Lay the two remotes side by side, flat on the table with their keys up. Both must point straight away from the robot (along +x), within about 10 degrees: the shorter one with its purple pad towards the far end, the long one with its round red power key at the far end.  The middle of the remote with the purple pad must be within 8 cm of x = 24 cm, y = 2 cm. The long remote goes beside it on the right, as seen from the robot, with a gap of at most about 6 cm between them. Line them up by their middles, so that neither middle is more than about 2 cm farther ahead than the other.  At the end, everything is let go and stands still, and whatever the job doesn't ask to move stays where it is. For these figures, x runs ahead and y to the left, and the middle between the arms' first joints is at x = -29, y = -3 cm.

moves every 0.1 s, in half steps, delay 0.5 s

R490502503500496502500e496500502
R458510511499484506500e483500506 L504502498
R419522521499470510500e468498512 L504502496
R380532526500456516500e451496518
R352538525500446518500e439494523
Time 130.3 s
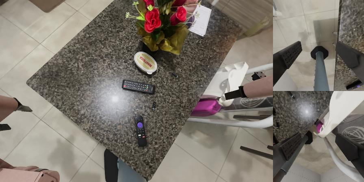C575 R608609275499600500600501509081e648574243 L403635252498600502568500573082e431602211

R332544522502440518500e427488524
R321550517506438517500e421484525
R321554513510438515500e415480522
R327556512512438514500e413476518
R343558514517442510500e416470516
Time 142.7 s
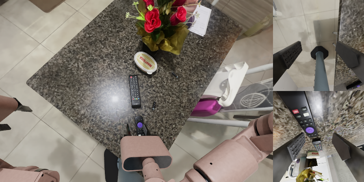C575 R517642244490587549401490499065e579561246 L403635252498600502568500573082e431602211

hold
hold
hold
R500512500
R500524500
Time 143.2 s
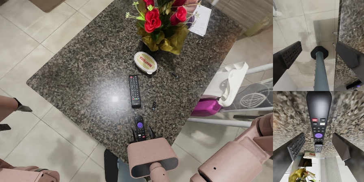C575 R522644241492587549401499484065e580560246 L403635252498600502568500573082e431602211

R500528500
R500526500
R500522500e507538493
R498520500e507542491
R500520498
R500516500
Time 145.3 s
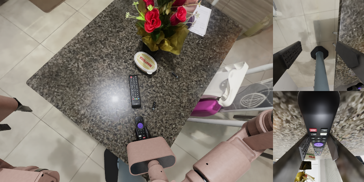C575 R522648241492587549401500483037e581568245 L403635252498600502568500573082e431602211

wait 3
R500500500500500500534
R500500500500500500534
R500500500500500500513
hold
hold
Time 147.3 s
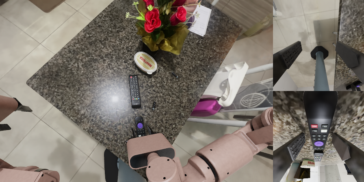C575 R522652241494592538402500483064e587570246 L403635252498600502568500573082e431602211

R500500500500500500491
R500500500500500500492
R500500500500500500492
R500488500
R500476500
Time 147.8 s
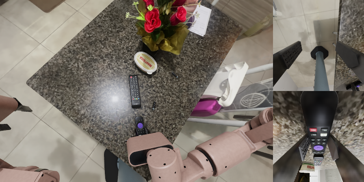C575 R522654240494594533401500483039e588573246 L403635252498600502568500573082e431602211

R500470500
R500470502
R500474502
R500486500
hold
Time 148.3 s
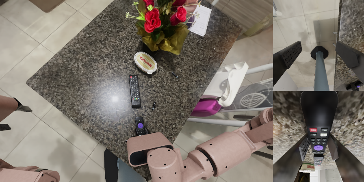C575 R523652240494594533401500483039e588572246 L403635252498600502568500573082e431602211

hold
hold
R489498507e496500500
R465492526502502504490e491504495
R436484551503504508490e481506492
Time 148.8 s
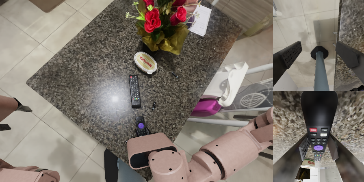C575 R522647240494594533402500483039e588569247 L403635252498600502568500573082e431602211

R415476574503504512490e473508487
R409474592503506512490e468510484
R417476605503508508490e460510479
R433484607501508506490e456510477
R454496597500506502490e460508477
R475510588496506498490e460506477
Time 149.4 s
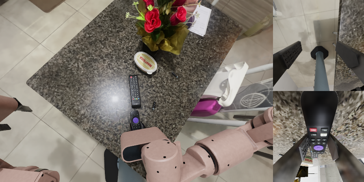C575 R514644248491593535401497484038e585570245 L403635252498600502568500573082e431602211

R492522570495504495490e464506478
R502528551495502493490e472504483
R506528531495500493490e478502485
R504518515e487502490
R504508504e496502498
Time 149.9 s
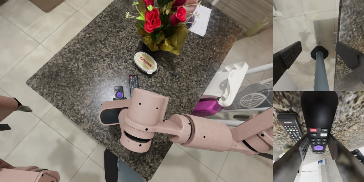C575 R497640275489592537401493488038e575572241 L403635252498600502568500573082e431602211

hold
hold
hold
hold
R498512500
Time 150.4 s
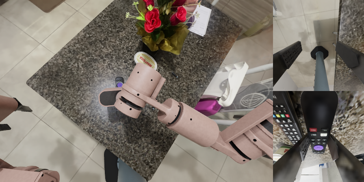C575 R497646285493594534401497489038e569573237 L403635252498600502568500573082e431602211

R498524500
R500530500498502500490
R500530498
R500518498
R500508500
R500508500
R500506500500500500516
R500502500500500500516
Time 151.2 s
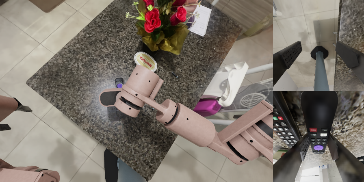C575 R497650285493594533401496490038e569574236 L403635252498600502568500573082e431602211

R500500500500500500507
hold
hold
hold
R500488500
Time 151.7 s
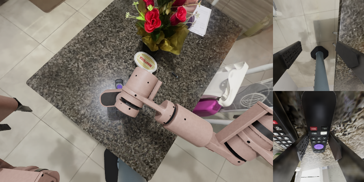C575 R497653285493594533401496490049e569575235 L403635252498600502568500573082e431602211

R502476500
R502472500
R500478502
R500478502500500500530
R500474500500500500530
R500470500500500500510
R502470502
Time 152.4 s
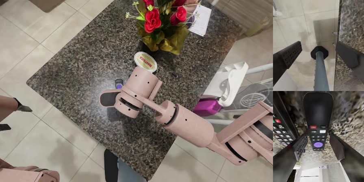C575 R497650285493594533401496489052e569575236 L403635252498600502568500573082e431602211

R502470502
R500470502
R500474500
R500486500
R500496500
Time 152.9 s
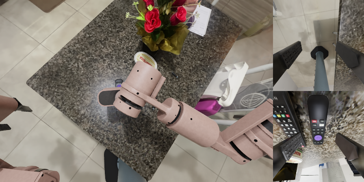C575 R497644285493594533401496489081e569572237 L403635252498600502568500573082e431602211

hold
hold
hold
hold
hold
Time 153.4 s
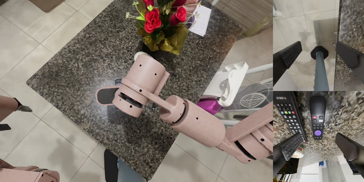C575 R497638285493594533401496489081e569569238 L403635252498600502568500573082e431602211

hold
hold
hold
hold
hold
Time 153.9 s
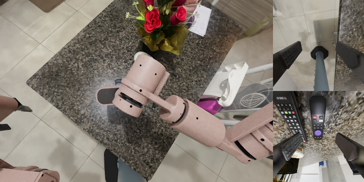C575 R497638285493594533401496489081e569569238 L403635252498600502568500573082e431602211

hold
hold
hold
hold
hold
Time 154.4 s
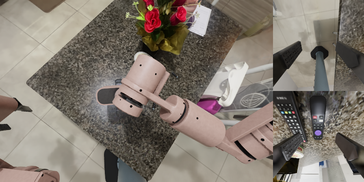C575 R497638285493594533401496489081e569569238 L403635252498600502568500573082e431602211

done
